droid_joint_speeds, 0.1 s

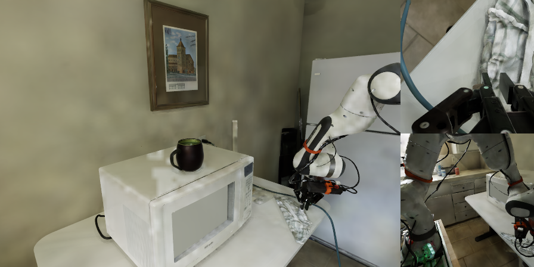R joints -17 31 -10 -126 31 164 -7, 501 -286 41, 15 -1 -99, 75 66 10, 19. Camera 224 725 628, 67 -71 -23, -73 -68 -2

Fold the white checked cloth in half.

[0.08, -0.20, -0.10, -0.09, -0.11, -0.11, 0.10, 0.32]
